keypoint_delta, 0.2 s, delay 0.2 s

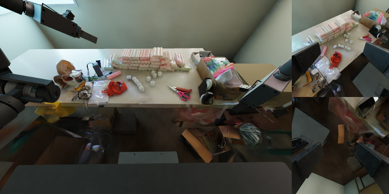R 408 360 226, -1 100 1, 82 1 57, 63. L -260 163 466, 48 65 58, 77 0 -64, 86. Base. Head 0 52. Camera 613, -2 79 61, 100 2 0

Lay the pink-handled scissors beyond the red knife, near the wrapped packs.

R500500500503500502496500497 L500500500500500500500500500 B519508503
